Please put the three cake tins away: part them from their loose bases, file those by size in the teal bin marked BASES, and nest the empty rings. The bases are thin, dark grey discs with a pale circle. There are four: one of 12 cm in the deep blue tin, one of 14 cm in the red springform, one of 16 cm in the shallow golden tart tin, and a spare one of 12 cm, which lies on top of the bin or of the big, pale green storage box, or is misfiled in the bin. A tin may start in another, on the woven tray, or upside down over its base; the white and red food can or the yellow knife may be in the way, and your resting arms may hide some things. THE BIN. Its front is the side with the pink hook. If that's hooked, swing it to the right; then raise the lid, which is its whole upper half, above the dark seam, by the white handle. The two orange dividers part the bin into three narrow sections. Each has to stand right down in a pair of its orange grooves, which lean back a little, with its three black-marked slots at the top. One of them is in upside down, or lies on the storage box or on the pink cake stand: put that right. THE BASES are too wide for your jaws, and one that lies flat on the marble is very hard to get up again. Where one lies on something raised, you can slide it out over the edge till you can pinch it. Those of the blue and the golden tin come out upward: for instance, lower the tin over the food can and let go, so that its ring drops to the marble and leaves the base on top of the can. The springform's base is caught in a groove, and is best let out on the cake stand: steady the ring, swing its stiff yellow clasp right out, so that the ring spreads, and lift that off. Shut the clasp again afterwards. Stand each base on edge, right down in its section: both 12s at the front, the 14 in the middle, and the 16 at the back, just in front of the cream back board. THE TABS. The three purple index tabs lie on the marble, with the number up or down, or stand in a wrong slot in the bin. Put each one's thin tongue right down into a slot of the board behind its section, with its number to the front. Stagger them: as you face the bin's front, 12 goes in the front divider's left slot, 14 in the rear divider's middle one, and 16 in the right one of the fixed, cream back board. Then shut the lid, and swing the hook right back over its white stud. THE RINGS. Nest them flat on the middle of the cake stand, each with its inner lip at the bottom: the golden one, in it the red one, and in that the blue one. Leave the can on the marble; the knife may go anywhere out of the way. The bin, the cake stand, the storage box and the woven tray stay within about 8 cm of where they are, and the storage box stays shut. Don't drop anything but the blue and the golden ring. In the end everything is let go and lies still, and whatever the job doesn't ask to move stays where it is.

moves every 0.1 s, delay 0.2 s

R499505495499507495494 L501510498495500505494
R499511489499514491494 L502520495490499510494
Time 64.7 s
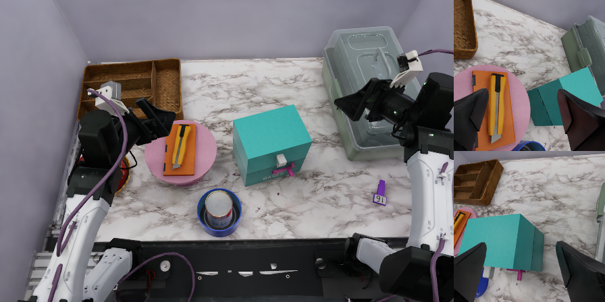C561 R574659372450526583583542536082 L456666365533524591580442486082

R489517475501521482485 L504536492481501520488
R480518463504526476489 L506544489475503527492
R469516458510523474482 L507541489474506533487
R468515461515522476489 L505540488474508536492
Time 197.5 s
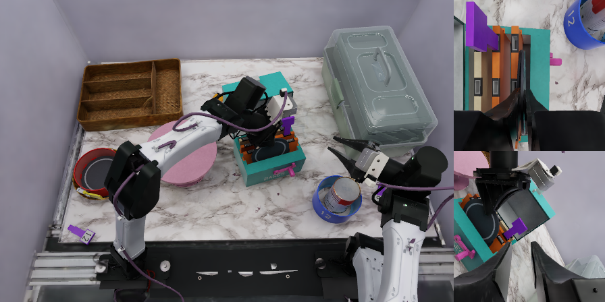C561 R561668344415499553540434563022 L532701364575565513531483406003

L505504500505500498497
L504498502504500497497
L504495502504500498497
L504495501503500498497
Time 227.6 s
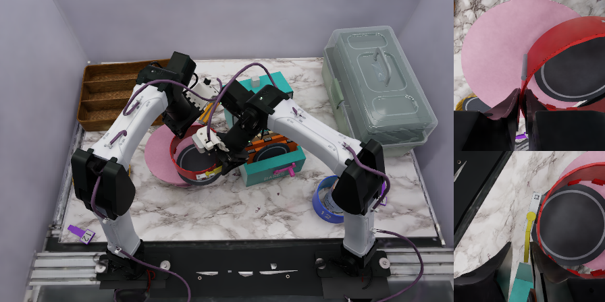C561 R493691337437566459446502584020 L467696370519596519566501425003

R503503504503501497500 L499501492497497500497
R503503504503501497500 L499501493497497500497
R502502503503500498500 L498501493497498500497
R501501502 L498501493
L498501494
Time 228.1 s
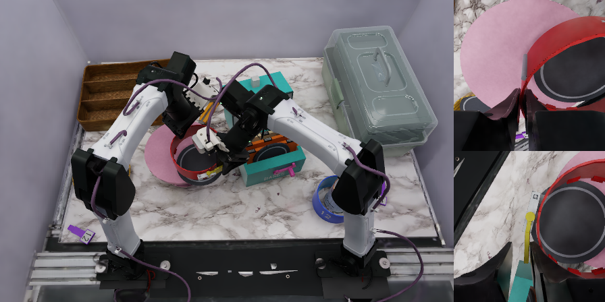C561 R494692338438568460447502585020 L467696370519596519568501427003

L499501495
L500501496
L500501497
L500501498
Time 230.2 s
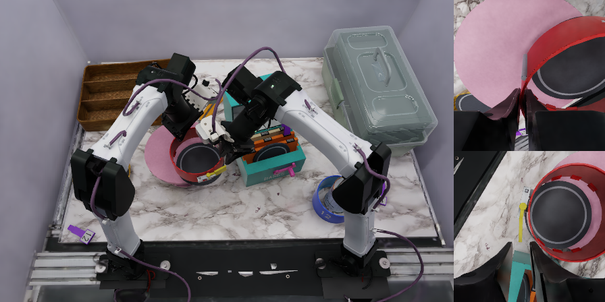C561 R496679341436568465448494585020 L466696368519597517569499427003

R542515532492540476507 L481489477499505501497
R544515536494547477512 L495482474500512502497
R546512536495551478507 L506480470499518502497
R545509535498553482511 L520484464498527503497
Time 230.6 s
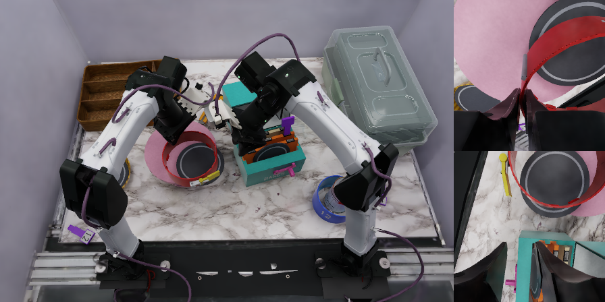C561 R505678347439576477470504595033 L462693363519597517567500426003

R542507536500554485506 L531488460498534504497
R541508536501556488510 L539492458499541503497
R539508538502557490506 L541495459500544503497
R539508539503557493510 L540500460500546503497
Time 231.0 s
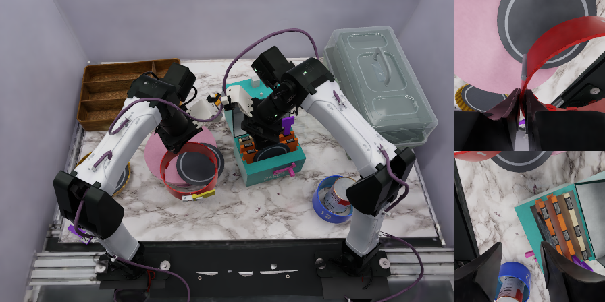C561 R518679354448585500515509599046 L467689353520597512548501412003

R539507540504557496507 L540506460500547503497
R540507540506557498506 L539511460499547504497
R541505540507556500500 L538514459499547504497
R538505540508551502500 L539512460500547503497
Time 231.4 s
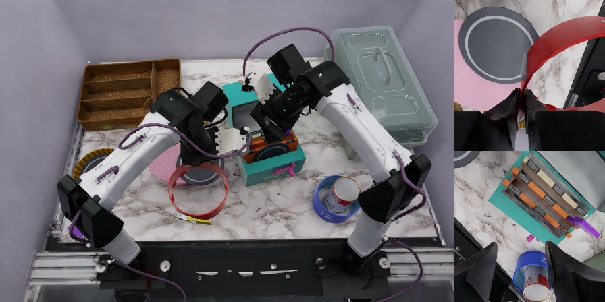C561 R529680362461589524559505580056 L481688341523597504504503400003

R536505540509546503500 L541511462500547502497
R528511538508537502500 L544514462500546503497
R520517536508529502500 L546518463500546504497
R512522530505519501500 L549521467500542504497
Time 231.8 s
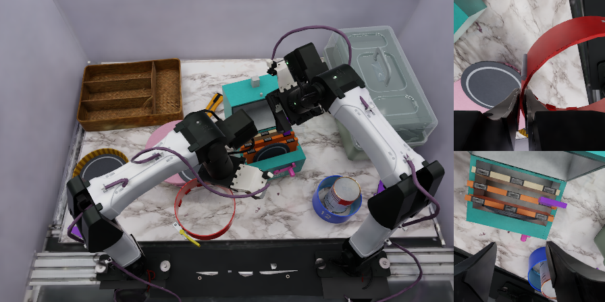C561 R539681369474587541587503549057 L494689328522597495459505409003

R508525525503513500500 L551522472500539502497
R506518520503509499500 L550523484500531501497
R505514518503508499500 L548525493500525501497
R505512515502507498500 L546528508500518501497
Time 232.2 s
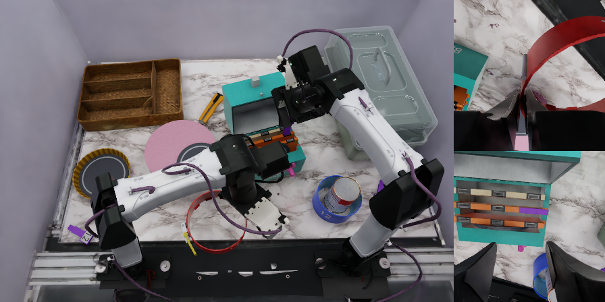C561 R542685374479586546593503536057 L507695317515598487426502433003

R506512514501507498500 L544530517500514500497
R506513512501507498500 L544536531500509500497
R506513512501506498500 L543542541500506500497
R505513511501506498500 L536545541
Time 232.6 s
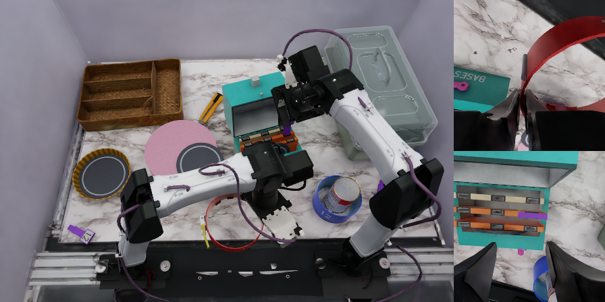C561 R542685375479585548594503535057 L520702318512598484415501447003

R504510508500504498500 L528547536500502500497
R502505505 L517541520
R501501502 L513534511
L507531504500502500497
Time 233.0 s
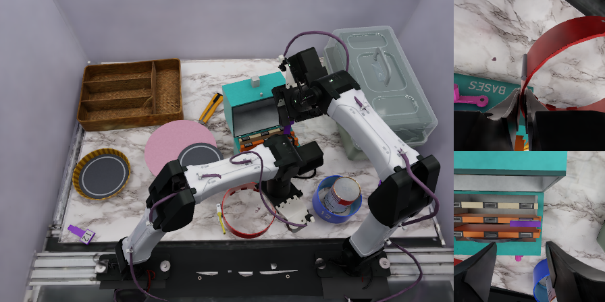C561 R543688377483586549595501531057 L529713328511598483415500448003

L499534500499501503497
L497529499499501504497
R500499498 L499522500499501503497
R500499498 L501515501
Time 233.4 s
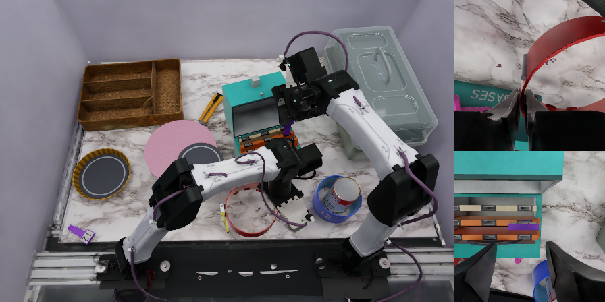C561 R543689378484585550595501530057 L531721331512598484415502448003

L500514500499501503497
L498514500499501504497
L498514499499501504497
L498513500499501504497
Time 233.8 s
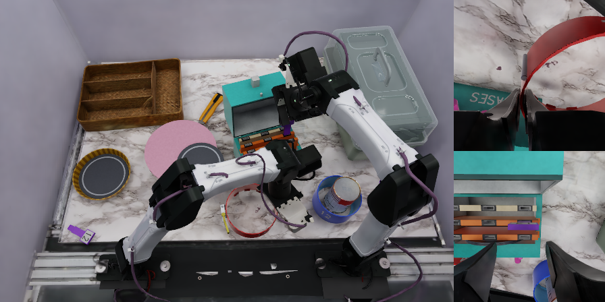C561 R543689378484585550595501530057 L531722331513598484415502448003

L498509500
L499503500
hold
L500498500
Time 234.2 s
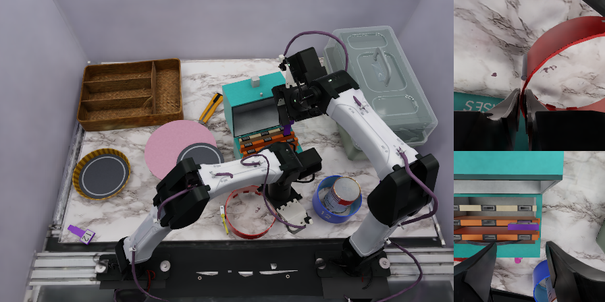C561 R543689378484585550595501530057 L531726331509598482414499449003

L499498500
L500498501
L499498501
L499498501
L500498500
L500498500
L499498500
L500498501
L499503500499500500497
L498507499498499500497
L498510499
L498513499
L498515499
L499515499498500500497
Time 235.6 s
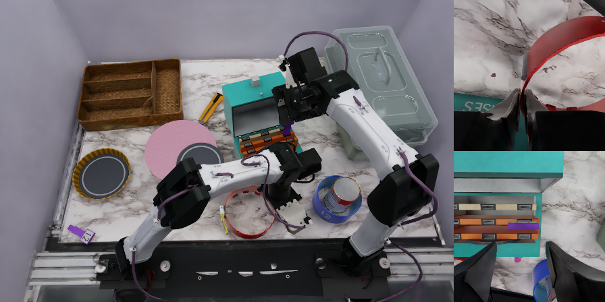C561 R543689378484586549595500530057 L530727331509598482414498449003

L500512499
L500510499
L500510499
L499510499
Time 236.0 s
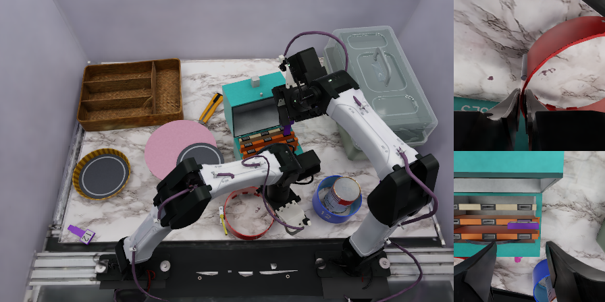C561 R543689378484586549595500530057 L530728330508598482414498449003

L499510498
L499508498
L501506498
L501504499
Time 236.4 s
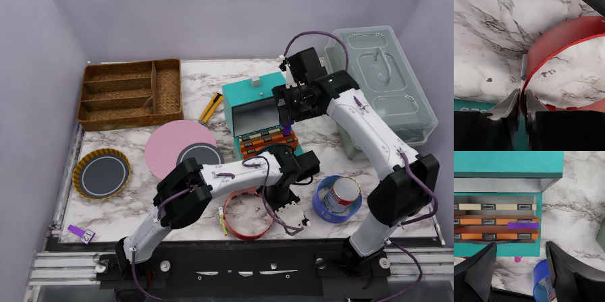C561 R543689378484586549595500530057 L530729330508598482414498449003

L501503499
L500503500
L500503500
L499503500
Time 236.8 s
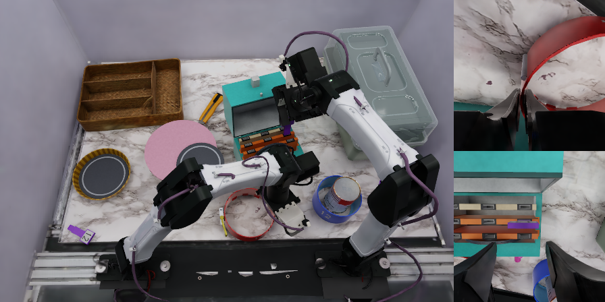C561 R543689378484586549595500530057 L530730330509598481414498449003

L500502500
L500502500
L500502500
L500502500
L499502501
L499502501
L499502501
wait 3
L499501500500499501521
L499501500500500501521
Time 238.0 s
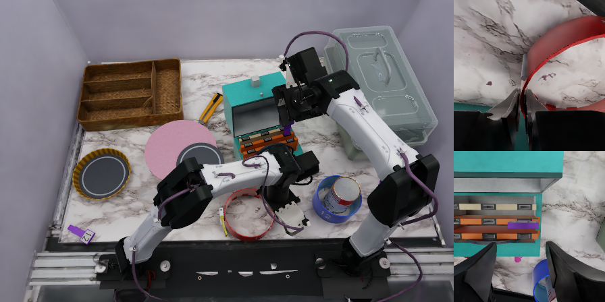C561 R543689378484586549595500530057 L530730330509598480414498449003

L499500500500500501518
L501493501
L503488502502499497500
L502488502502499497500
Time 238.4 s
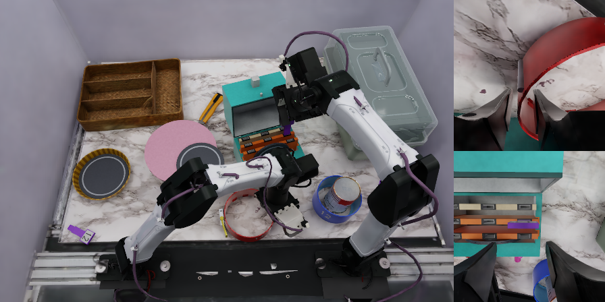C561 R543689378484586549595500530057 L529734329506598479414494449023

L502488502502499497500
L502488502502500497500
L502489501
L502491501
L501495501
hold
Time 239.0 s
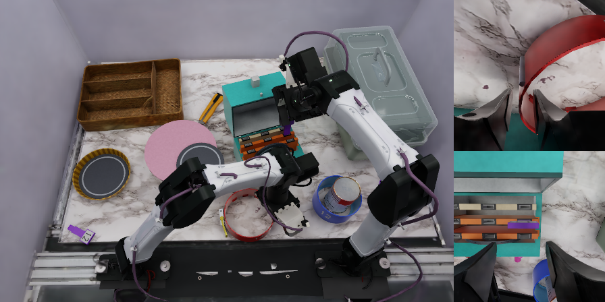C561 R543689378484586549595500530057 L530731330508598480414496449023

L500503500
L500503499
L500503499
L500503499
L499503500
L499502500
L499502500
L499502499
L499502499
R499505504497501502500 L499502500
R498511508494501503500
R497514511494502503500
R497518514495502502500
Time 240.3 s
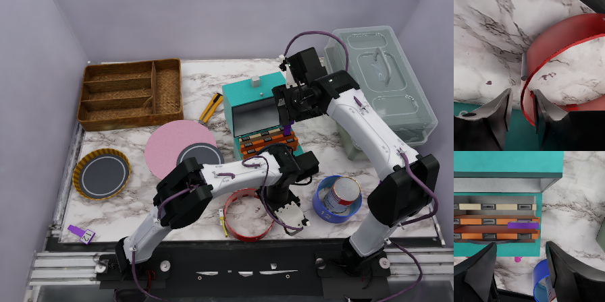C561 R543689378484586549595501530057 L530730330509598481414498449023

R497521511495501500500
R496520509496501500500
R497515509
R498512508
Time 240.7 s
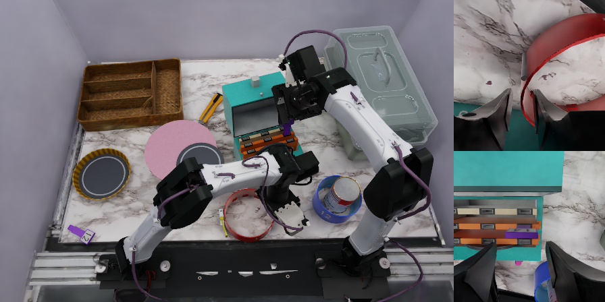C561 R543692380483587545596503529057 L530730330509598481414498449023

R498509508
R498508507
R498508507
R498508507
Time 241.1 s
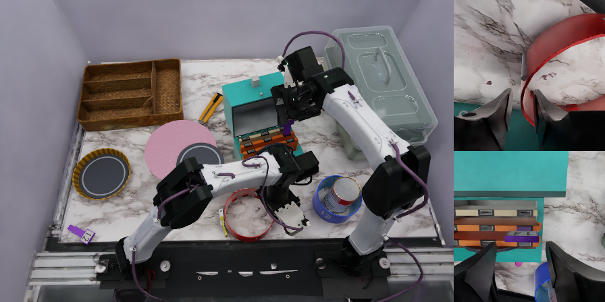C561 R543693380483588544596503529057 L530730330509598481414498449023

R499507507
R499505505
R499501502
R499498501
R499497500
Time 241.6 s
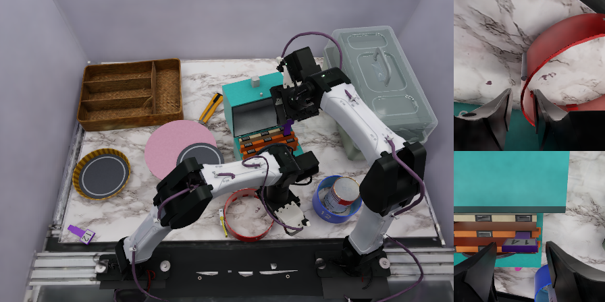C561 R543696382484589543596504529057 L530730330509598481414498449023

R499498500
R499498499
R500498499
R500498499
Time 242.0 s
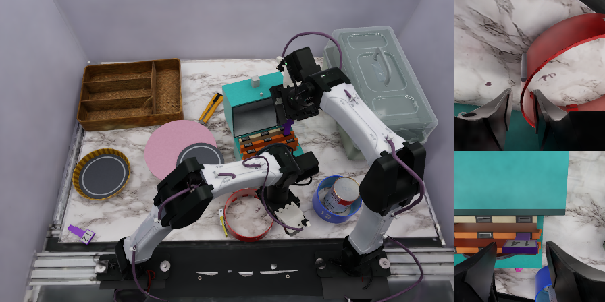C561 R542696382483588544596504528057 L530731330509598481414498449023

R500498499
R500498500
R500498500
R500498500501500500460
R500498499501500500460
R500498499501500500460
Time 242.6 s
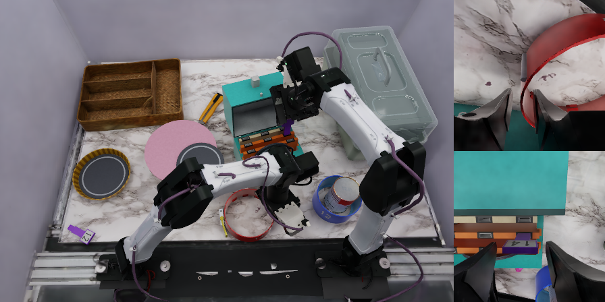C561 R542696382483588544596504528057 L530731330509598481414498449023

R500498500501500500463
R500498500501500500463
R500498500501500500463
hold
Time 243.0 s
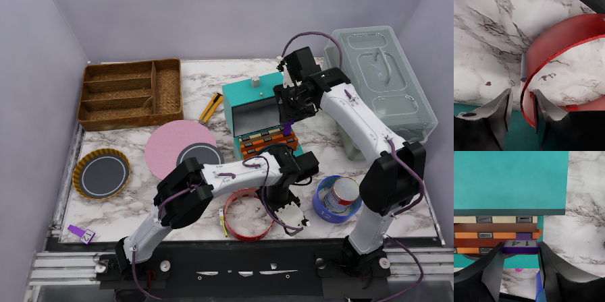C561 R542696382483588544596504528038 L530731330509598481414498449023

hold
R500491501
R499483502
R499479502
R500480501
R501488499
R502496495495500498490
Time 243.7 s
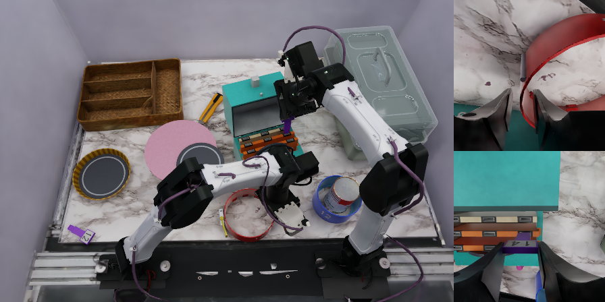C561 R542690384482586547596505528038 L530731330508598481414497449023

R502500495494500497490
R501504497493500497490
R502510497493500497490
R502515496492500497490
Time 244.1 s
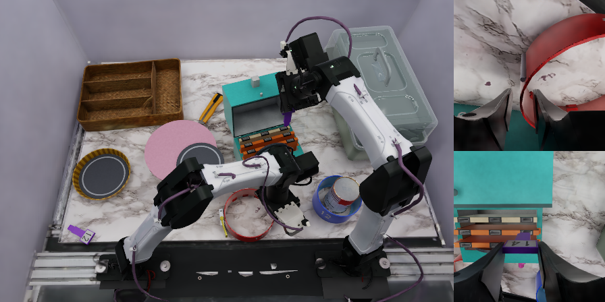C561 R542683384481584550596505528038 L530731330508598481414497449023

R502517495492500497490
R501516496493500497490
R501515497493500497490
R501514497494500497490
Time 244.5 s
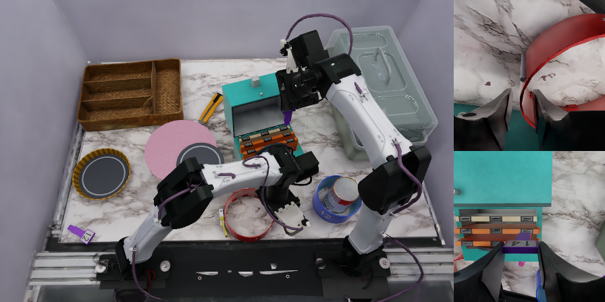C561 R542683384481585549596505528038 L530731330508598481414497449023

R501508498496500498490
R501501498
R500497499
R500497501
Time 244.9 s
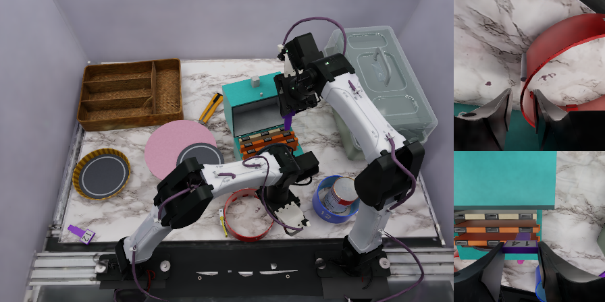C561 R542687383484588544596504528038 L530730330508598481414498449023

R500498501
R500498501
R499498501
R499498500
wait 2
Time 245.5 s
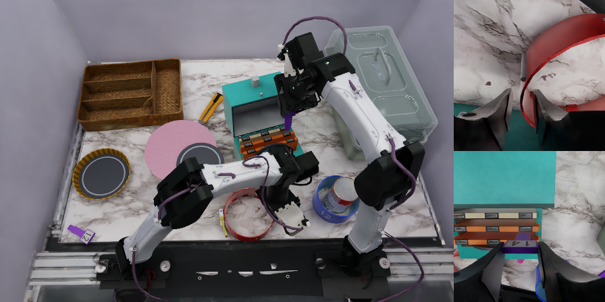C561 R542687383484588544596504528038 L530730330508598481414498449023

hold
R502491494 L499487500499500501500
R504482488 L498474501
R510477484 L498464503
R515474481502501501490 L494462503500499502500
R530477474504504501490 L491467505505498502500
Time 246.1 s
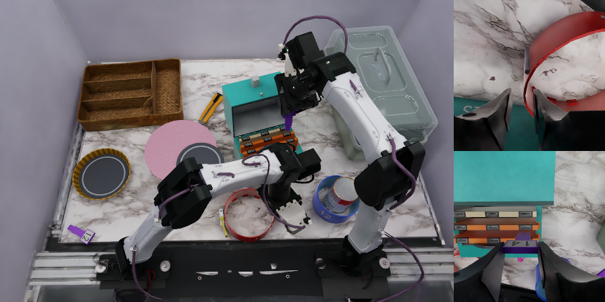C561 R542685383484589543596504528038 L531726331509598481414499449023

R543480470506507501490 L489471507510497502500
R561489463505511500490 L488475509517495499500
R568493465507514500490 L490471512524492495500
R568498465508515500490 L487471509530490490506
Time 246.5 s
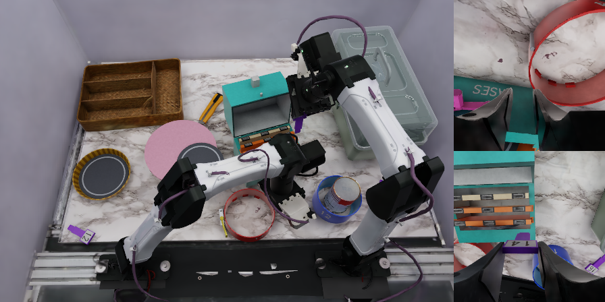C561 R550679375485587546597504524038 L531718333509599486415500448023

R566500464508516499490 L488473508534489486506
R564501463508517498490 L486480508535488484507
R564500463508518497490 L488482511535486482500
R563500464507520496490 L491483512532486480500
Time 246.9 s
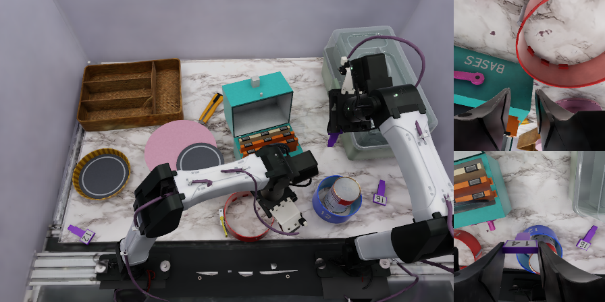C561 R572677361494584554600504503038 L523713333510599509418514445029

R563501464506522496490 L493483512531485479500
R562502465504524495490 L494481512528485477500
R561504464503526495490 L494481511527485476500
R555505466501524496490 L495480511526484475506
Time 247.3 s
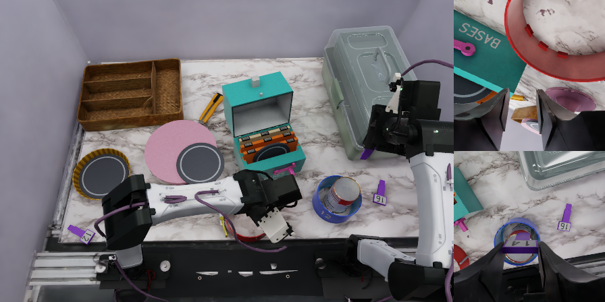C561 R593675348512579561597503477038 L516712333518592536426536444031

R550506469500523497490 L494479510526484473506
R538507476498515498490 L493478509526482470506
R528508482497509499490 L489478508527480467500
R514509491497502500490 L486477508527478464500
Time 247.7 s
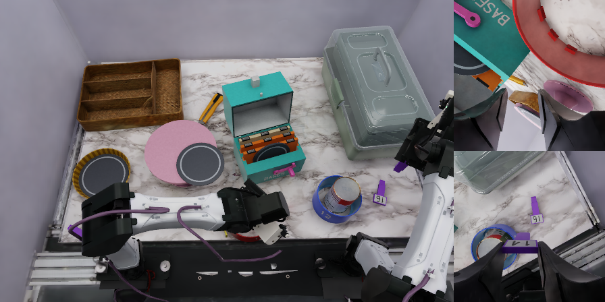C561 R611673337534575557585502447038 L511711334526579556439558447036

R506509496497498500490 L483477507527477461500
R500509500497496500490 L481479505525476460500
R500509500497496500490 L479479504524476459500
R500509500497497500490 L479480502521477460500
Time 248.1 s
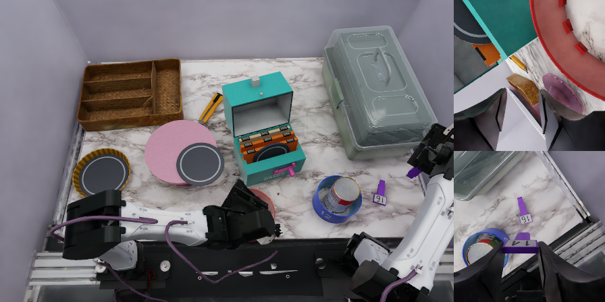C561 R616673334538575554581502441038 L505711334531558575461580454037

R500509500497497500490 L476482502519478462500
R500508500497497500490 L474484501517480465500
R501505501 L472486499515482468500
R501502501 L472489498511487475500
